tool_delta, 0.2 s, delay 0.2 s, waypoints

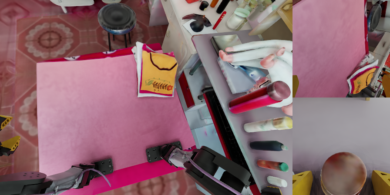R 580 542 -213, 88 35 33, 34 4 -94, 66. L -449 572 49, 22 65 73, 11 -75 65, 93. Camera 776, 10 94 32, 99 -11 0

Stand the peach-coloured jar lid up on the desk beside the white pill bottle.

R509499482485502504501 L500500500501499501500
